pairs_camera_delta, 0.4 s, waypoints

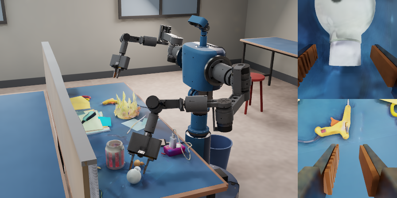R -235 -162 2356, -26 96 -7, -84 -19 52, 19. L -50 309 1459, -29 93 -22, -95 -26 15, 57. Camera 828, 0 -94 -34

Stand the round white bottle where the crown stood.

R: position x=+0 y=+0 z=+0 grip=+1 | L: position x=+1 y=+4 z=+1 rotation rx=+0.0 ry=+0.0 rz=-0.1 grip=-8
